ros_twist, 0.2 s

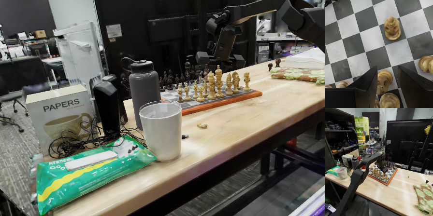R 562 -57 93, 40 -1 -92, -46 -86 -20, 23. Camera -65 581 295, 81 -48 -35, -54 -84 -11

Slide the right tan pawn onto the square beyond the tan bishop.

twist: {linear: {x: 0.003, y: -0.003, z: 0.006}, angular: {x: 0.00, y: -0.02, z: 0.01}}
gripper: {position: 0.022}
